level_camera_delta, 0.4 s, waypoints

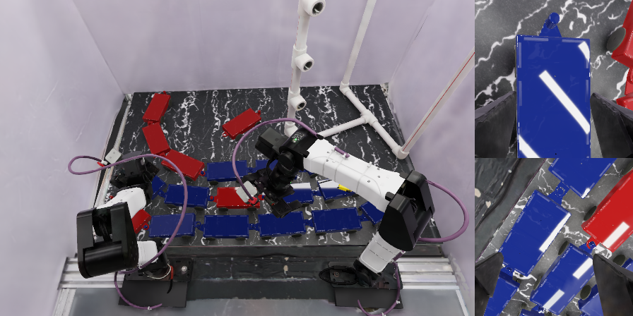R 56 772 333, -41 85 -32, -60 1 80, 91. L -386 882 492, -49 60 64, 63 -27 73, 74. Camera 939, -4 84 53, 100 5 0

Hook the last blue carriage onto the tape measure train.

R500499500500500500501 L500503501499500500485
